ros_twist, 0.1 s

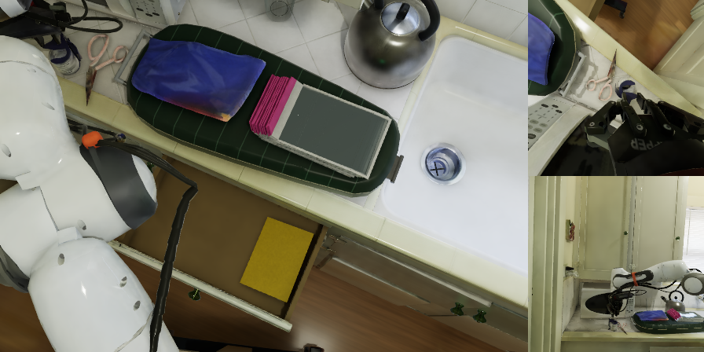R 666 427 110, 0 1 -100, -31 95 1, 30. Camera 171 -82 997, 28 3 -96, 12 -99 0

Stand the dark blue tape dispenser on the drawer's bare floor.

twist: {linear: {x: 0.002, y: 0.003, z: -0.004}, angular: {x: 0.00, y: 0.00, z: 0.00}}
gripper: {position: 0.030}
